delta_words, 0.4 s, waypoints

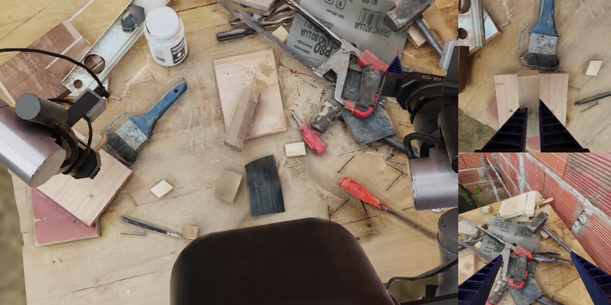R 324 870 332, 12 57 81, 99 1 -15, 103. L -261 1015 213, 12 98 17, 81 0 -58, 17. Camera 1117, 0 98 21, 100 0 0

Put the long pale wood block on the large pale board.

R right 0 tipaway 0 L left 2 down 16 away 1 tipaway 0 close 17
